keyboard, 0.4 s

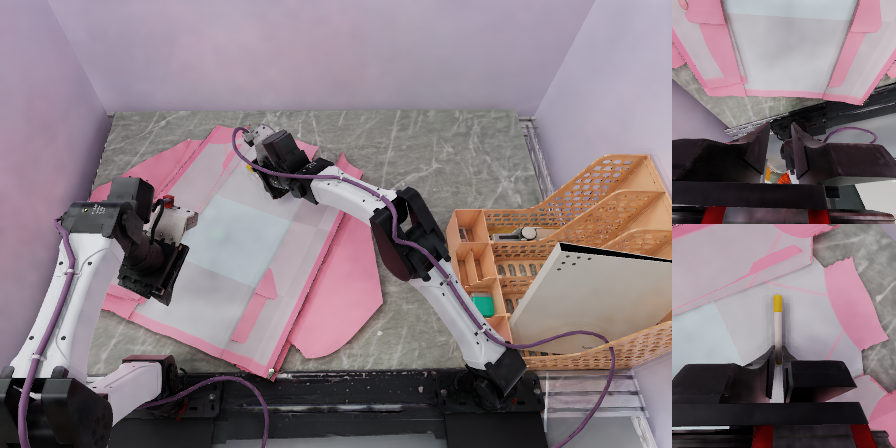R -144 909 657, -54 64 55, 71 0 70, 10. L -302 782 323, 6 99 14, 95 -1 -32, 34. Camera 937, 2 86 52, 100 -2 0

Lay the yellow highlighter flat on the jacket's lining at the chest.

R> d3 w2 z15 L> x1
